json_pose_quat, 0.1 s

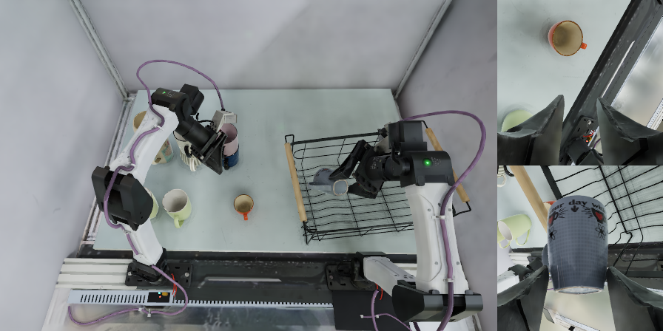R 189 -215 271, 42 41 -81, -33 -76 -56, 55. L 262 119 219, -15 -62 -77, -69 -49 54, 31. Camera -174 -3 966, 51 4 -86, 2 -100 -3
{"right": {"position": [0.189, -0.215, 0.271], "rotation": [0.262, -0.924, 0.226, -0.165], "gripper": 0.055}, "left": {"position": [0.262, 0.119, 0.219], "rotation": [0.336, 0.861, -0.376, 0.059], "gripper": 0.031}}

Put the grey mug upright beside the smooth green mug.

{"right": {"position": [0.208, -0.181, 0.300], "rotation": [0.361, -0.888, 0.136, -0.250], "gripper": 0.038}, "left": {"position": [0.256, 0.086, 0.254], "rotation": [0.396, 0.884, -0.250, 0.010], "gripper": 0.032}}
